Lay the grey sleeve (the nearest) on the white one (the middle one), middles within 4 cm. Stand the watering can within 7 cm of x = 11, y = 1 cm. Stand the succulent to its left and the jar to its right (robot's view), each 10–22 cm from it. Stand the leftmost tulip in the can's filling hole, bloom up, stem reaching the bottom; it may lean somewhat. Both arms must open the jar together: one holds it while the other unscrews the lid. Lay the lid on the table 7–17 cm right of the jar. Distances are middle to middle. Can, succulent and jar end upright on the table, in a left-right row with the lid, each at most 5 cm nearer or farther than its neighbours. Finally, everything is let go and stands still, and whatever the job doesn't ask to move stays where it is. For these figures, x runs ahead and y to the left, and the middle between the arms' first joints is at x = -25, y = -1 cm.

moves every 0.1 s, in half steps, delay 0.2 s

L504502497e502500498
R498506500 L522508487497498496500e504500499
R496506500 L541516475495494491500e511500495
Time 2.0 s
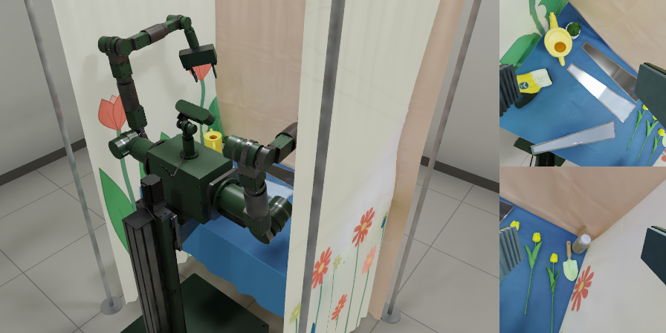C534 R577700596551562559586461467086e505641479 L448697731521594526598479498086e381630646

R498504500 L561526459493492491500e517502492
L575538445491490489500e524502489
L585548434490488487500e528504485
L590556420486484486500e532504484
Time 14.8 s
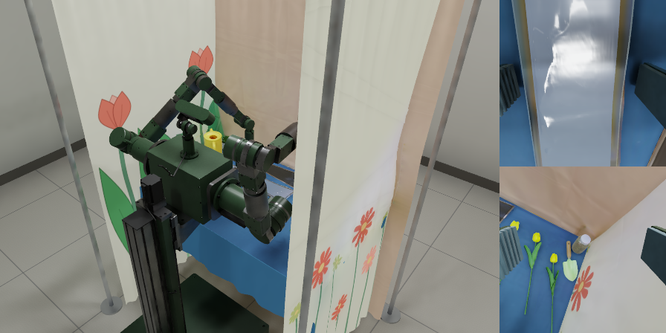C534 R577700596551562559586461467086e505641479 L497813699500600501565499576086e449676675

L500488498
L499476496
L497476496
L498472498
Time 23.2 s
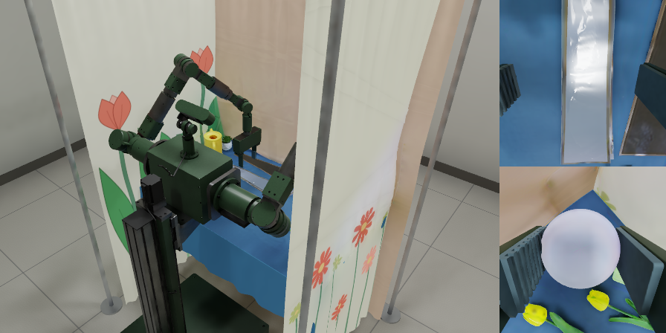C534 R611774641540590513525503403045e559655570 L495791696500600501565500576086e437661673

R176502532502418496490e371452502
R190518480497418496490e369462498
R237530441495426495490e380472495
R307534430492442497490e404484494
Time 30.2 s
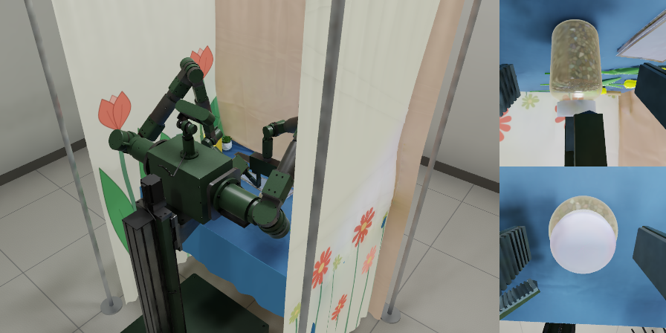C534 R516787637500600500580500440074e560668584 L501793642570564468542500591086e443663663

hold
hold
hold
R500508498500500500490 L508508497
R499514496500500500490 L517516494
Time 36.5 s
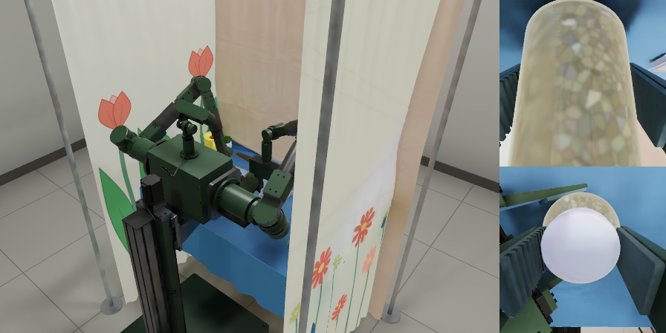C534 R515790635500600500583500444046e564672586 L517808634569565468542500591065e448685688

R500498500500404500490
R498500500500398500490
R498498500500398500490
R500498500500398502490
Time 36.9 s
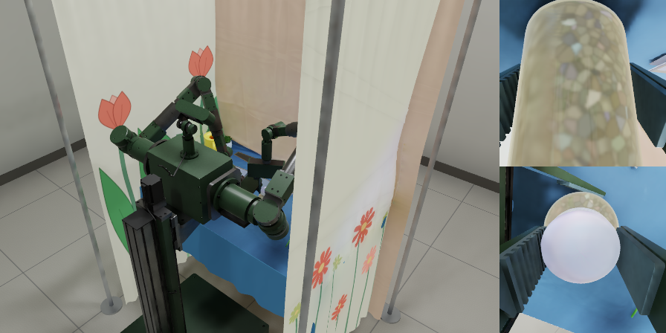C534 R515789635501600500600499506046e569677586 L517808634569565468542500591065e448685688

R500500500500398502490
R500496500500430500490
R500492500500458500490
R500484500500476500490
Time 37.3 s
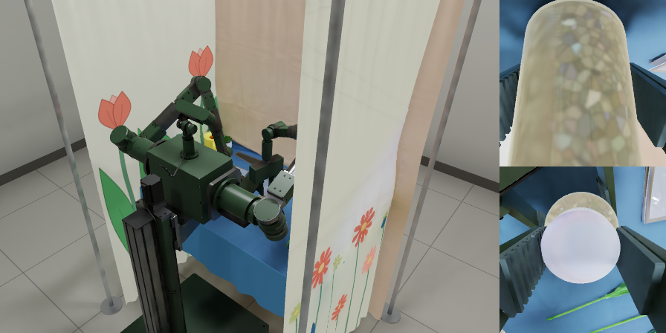C534 R516789635500600500570500572046e574683586 L517808634569565468542500591065e448685688

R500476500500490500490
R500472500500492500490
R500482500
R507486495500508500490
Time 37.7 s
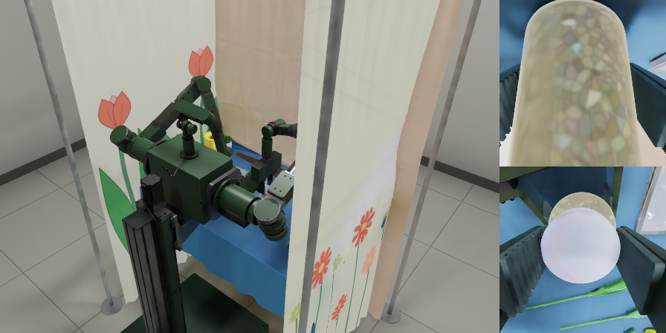C534 R516785635500600500562500578046e575683585 L517808634569565468542500591065e448685688

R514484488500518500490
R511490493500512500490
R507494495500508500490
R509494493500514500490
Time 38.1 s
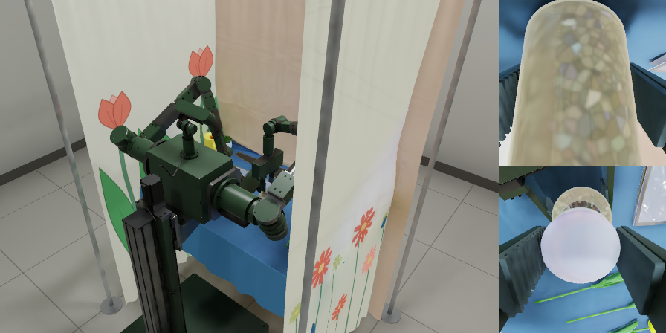C534 R517782634500600500568500573046e576680582 L517808634569565468542500591065e448685688

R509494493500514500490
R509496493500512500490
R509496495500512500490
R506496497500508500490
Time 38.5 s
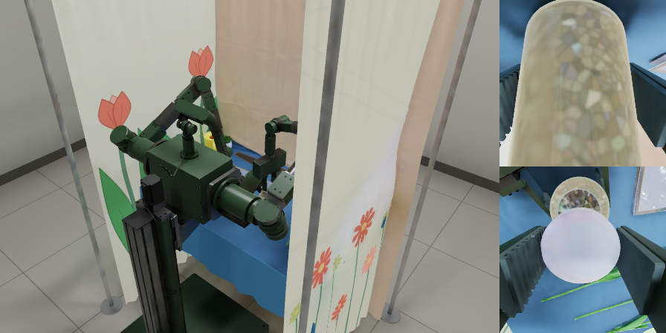C534 R519781632500600500575500566046e576679580 L517808634569565468542500591065e448685688

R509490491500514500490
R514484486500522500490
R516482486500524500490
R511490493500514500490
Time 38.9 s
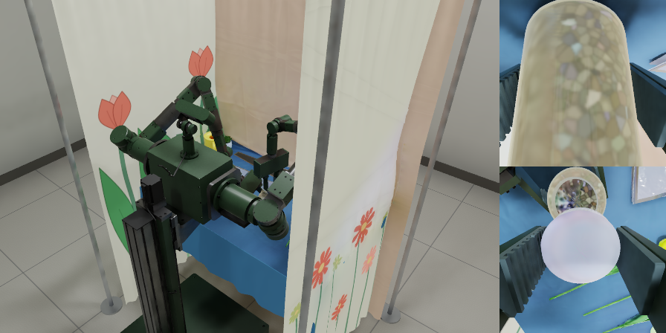C534 R521778630500600500582500557046e577677578 L517808634569565468542500591065e448685688

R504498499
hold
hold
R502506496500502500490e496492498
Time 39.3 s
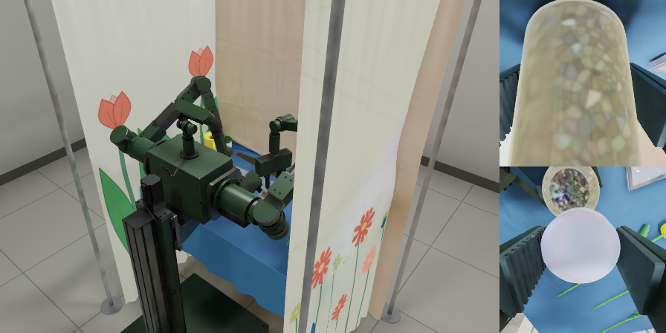C534 R523777630500600500586500552046e577674575 L517808634569565468542500591065e448685688

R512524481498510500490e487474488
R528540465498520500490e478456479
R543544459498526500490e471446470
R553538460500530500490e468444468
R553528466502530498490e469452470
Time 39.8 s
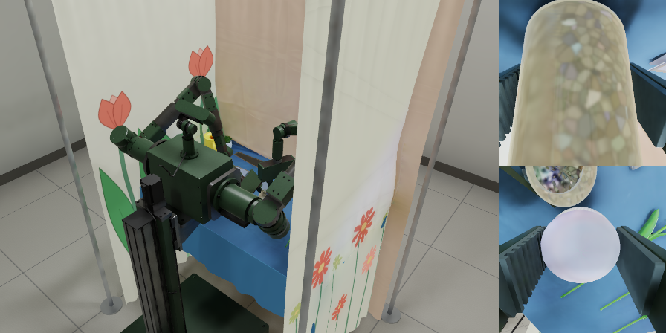C534 R528785623499600499592501540046e574668571 L517808634569565468542500591065e448685688

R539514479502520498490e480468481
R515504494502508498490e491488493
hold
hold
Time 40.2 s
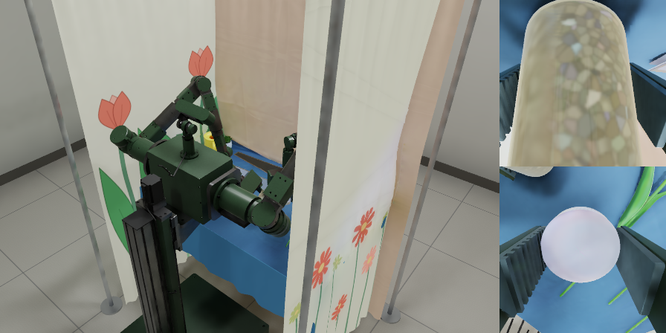C534 R536789618500600500597500525046e570660567 L517808634569565468542500591065e448685688

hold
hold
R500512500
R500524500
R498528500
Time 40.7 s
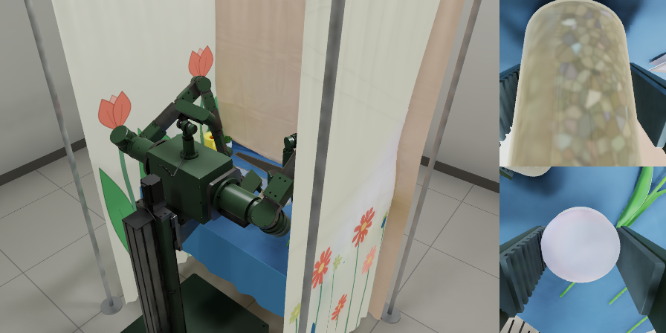C534 R536789619500600501597499525046e570661567 L517808634569565468542500591065e448685688

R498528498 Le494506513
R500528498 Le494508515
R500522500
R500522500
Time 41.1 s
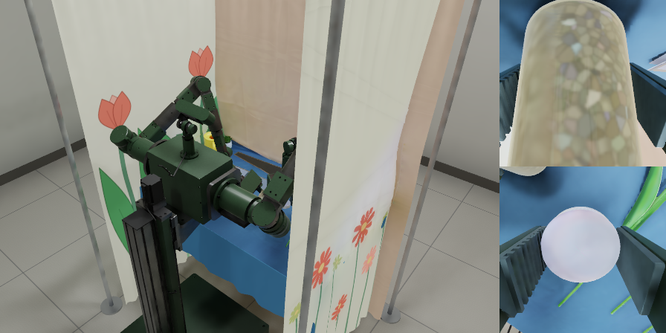C534 R536795619500600501597499525046e569663571 L517808634570564468542500591065e448685689

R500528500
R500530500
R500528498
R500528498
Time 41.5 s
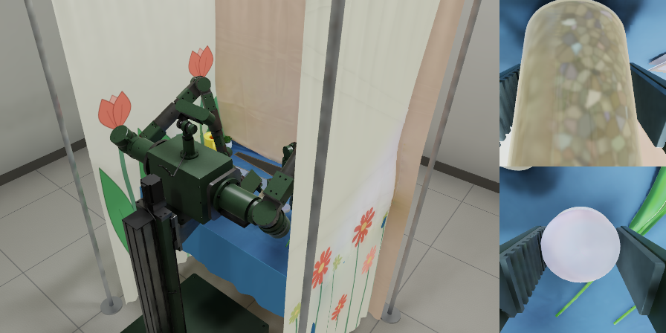C534 R536801618500600501597500525046e569665574 L517808634570565468542499591065e447686689

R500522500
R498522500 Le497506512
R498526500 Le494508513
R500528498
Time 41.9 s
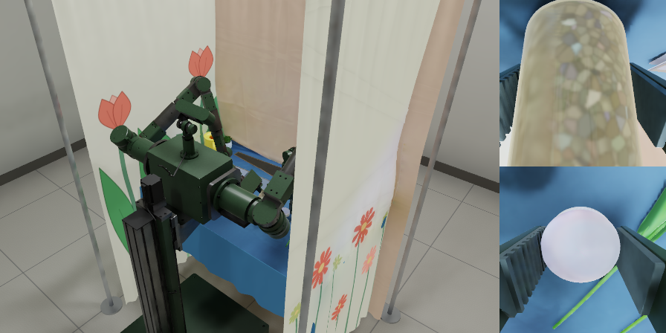C534 R536806618500600501597500525046e569668578 L517808634569565468542499591065e447686690

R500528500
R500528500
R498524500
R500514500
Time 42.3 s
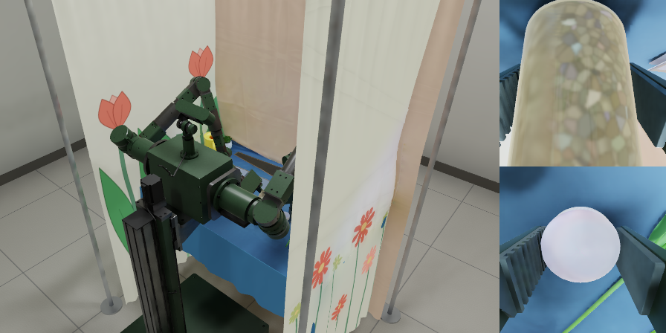C534 R536812618500600501597500526046e568671582 L517808634570565468542499591065e447687691

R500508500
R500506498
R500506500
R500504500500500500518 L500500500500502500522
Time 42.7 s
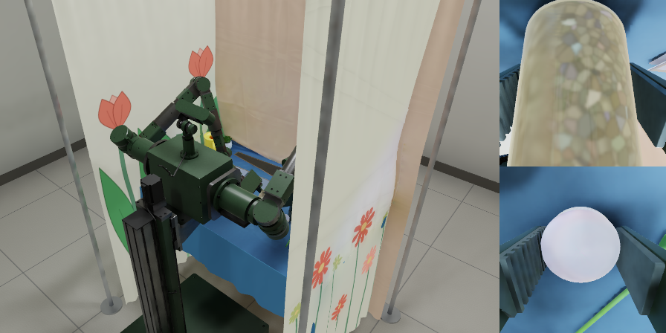C534 R536814618500600501597500526046e568673584 L517808634570565468542499591065e447687691

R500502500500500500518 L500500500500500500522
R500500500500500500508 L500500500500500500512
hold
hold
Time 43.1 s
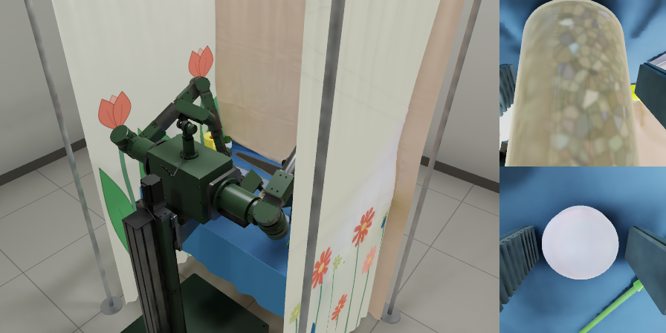C534 R536815618500600501597500526063e568673584 L518808634570565468542500591086e446687692

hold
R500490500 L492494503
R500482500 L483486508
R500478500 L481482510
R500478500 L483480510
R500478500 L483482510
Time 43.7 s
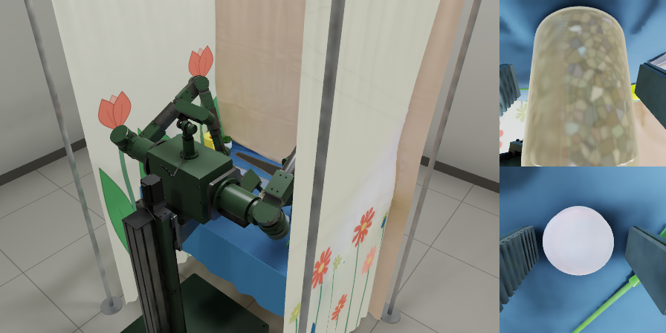C534 R536812619501600501597499526063e568672582 L514806635569565468542500591086e444685693

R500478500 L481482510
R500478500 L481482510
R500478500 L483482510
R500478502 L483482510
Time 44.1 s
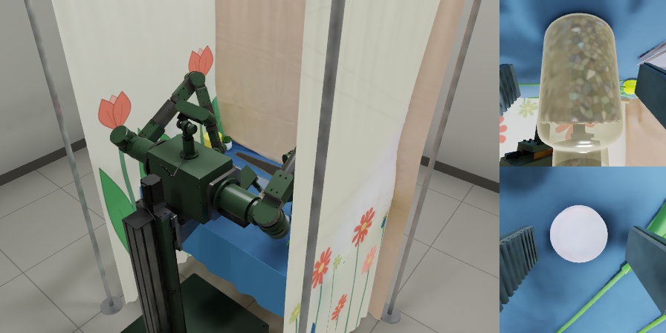C534 R536807618501600501597499526063e569669579 L510802637569565468542500591086e440681695

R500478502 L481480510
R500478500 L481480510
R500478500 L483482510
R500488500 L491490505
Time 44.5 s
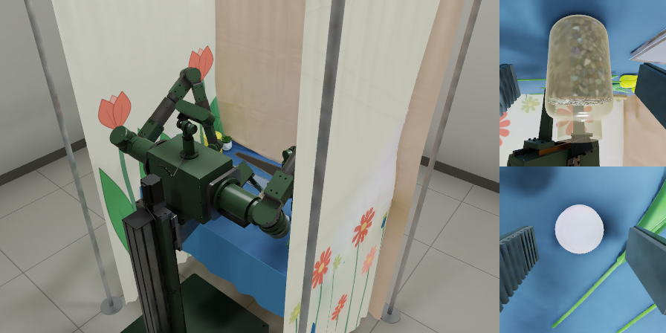C534 R536803619501600501597499525063e569667576 L506798639569564468542500591086e436678697

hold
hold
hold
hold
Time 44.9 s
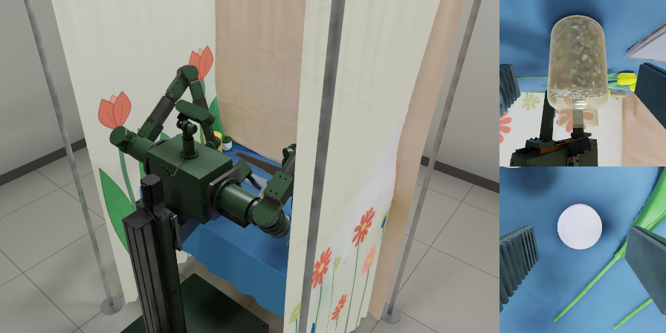C534 R536801619501600501597499525063e569666575 L505797640569564468542500591086e433676698

L500502504e498500502
L498506516508502501500e496496500
L496512530516504504500e495490495
L494516546522506505500e493484493
L493520560527508507500e491480491
L489518573533510508500e487476490
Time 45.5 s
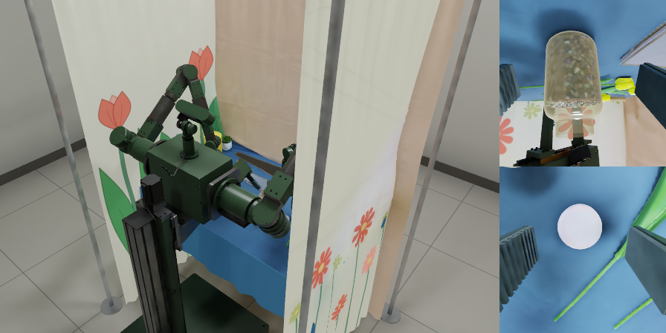C534 R536801619501600501597499525063e569666575 L504800646566569472546491588086e432674698

L483518585537512511500e485474488
L480514594538514515500e484470486
L475510604540516517500e482468484
L466504609540516519500e480468483
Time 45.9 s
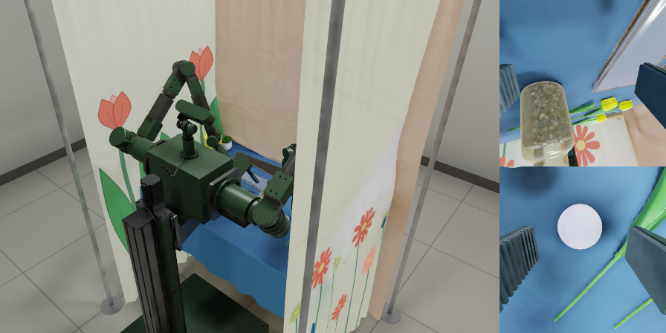C534 R536801619501600501597499525063e569666575 L500804664558581487556472578086e430669695

L460496612538518521500e478466481
L456488611537518523500e476466479
L452478613537520527500e476464479
L447470606531518528500e472466482
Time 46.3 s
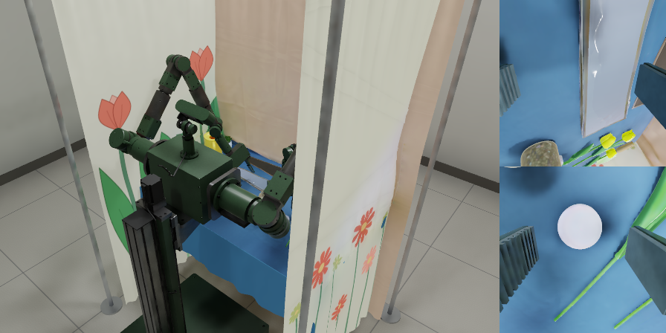C534 R536801619501600501597499525063e569666575 L492804688544590506572461558086e425662691

L443464602527518527500e474466479
L440460593523516527500e475468475
L435454585519516529500e475468477
L434450575515516528500e473470476
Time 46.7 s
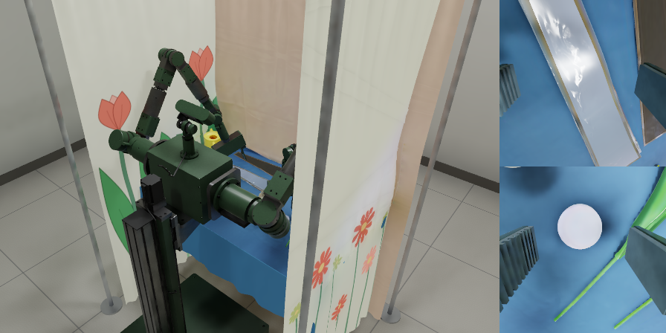C534 R536801619501600501597499525063e569666575 L479797710525595521587469539086e420655686

L440450563511516526500e475474477
L443450553509514523500e476476479
L444450543505512523500e476478479
L449454534502512520500e478480481
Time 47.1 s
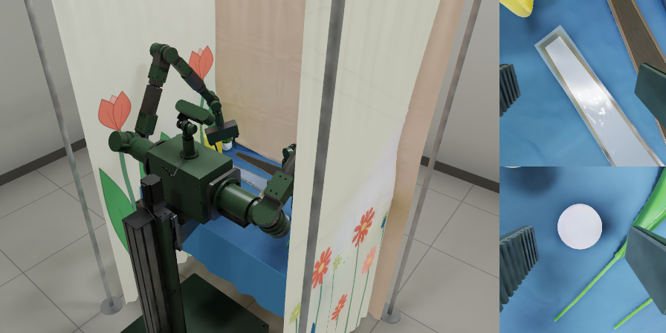C534 R536801619501600501597499525063e569666575 L465786725509596527595484525086e415649682

L456460527500510516500e480482483
L463464520501508512500e484486486
L472470515501506510500e486488486
L481480510499504506500e491492491
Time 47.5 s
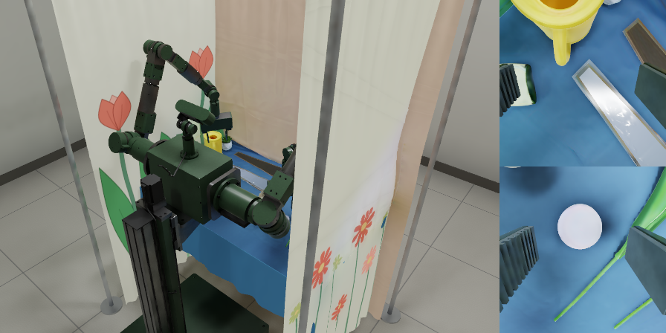C534 R536801619501600501597499525063e569666575 L455777731498596528599497517086e411645678

L489488505e495496495
L496496501e498498498
hold
hold
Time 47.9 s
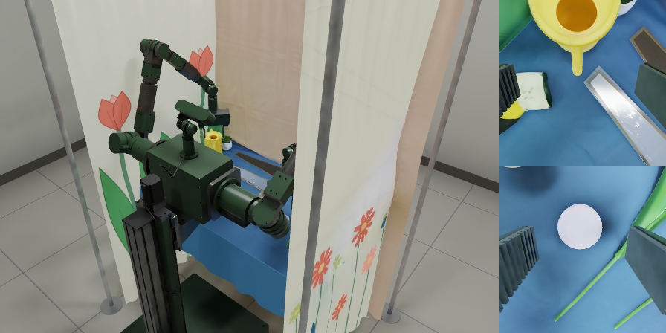C534 R536801619501600501597499525063e569666575 L452774733496596528599500515086e409644677

hold
hold
L500512500500500502475
L500522502500500502475
L500526504500500500490
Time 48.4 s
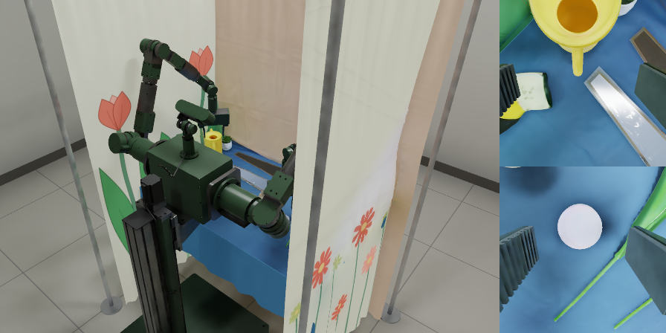C534 R536801619501600501597499525063e569666575 L452774733496596528599500515071e410644677

L500528502
L498528502
L500528504
L500528502
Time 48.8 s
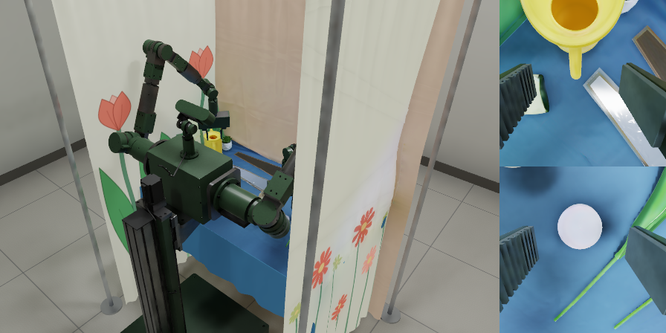C534 R536801619501600501597499525063e569666575 L453780733496596528599500515062e412646679

L500524502
L498524502500498500474
L498526502500498500474
L500528502500500500490
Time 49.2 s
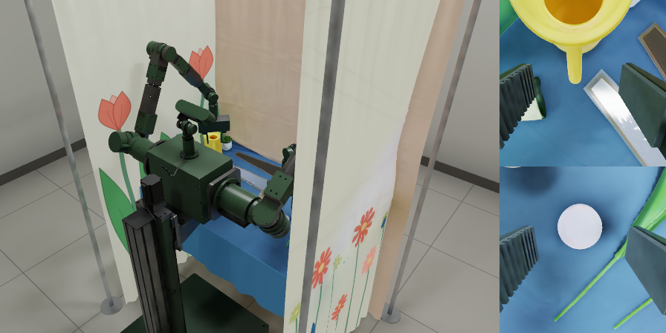C534 R536801619501600501597499525063e569666575 L453785734496596528599500516046e415649682

L500528502
L498528504
L498528504
L500530502
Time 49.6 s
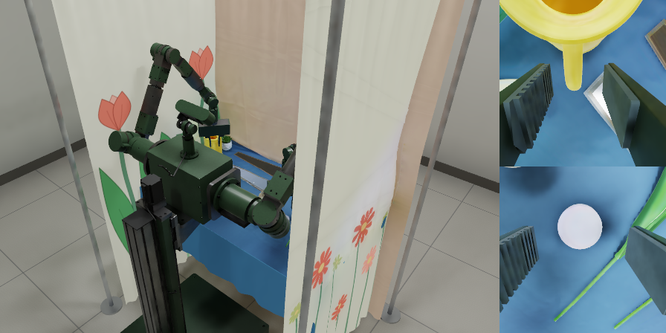C534 R536801619501600501597499525063e569666575 L452791735496596528599499516037e419652684

L500524502
L500512500500498500463
L500504500500498500463
L500500500500500500480
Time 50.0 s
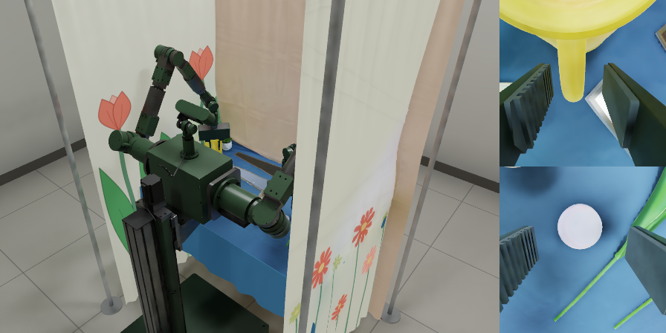C534 R536801619501600501597499525063e569666575 L452796735496596528599500516020e421655686

L500500500500500500488
L500500500500500500488
L500500500500500500488
L500488498
L500476496
L499476496
